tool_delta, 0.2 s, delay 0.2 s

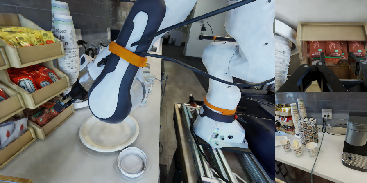R -249 292 409, -70 69 17, -24 0 -97, 46. Camera 393, 4 46 89, 100 -9 0

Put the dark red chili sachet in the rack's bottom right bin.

R501497440498501499499
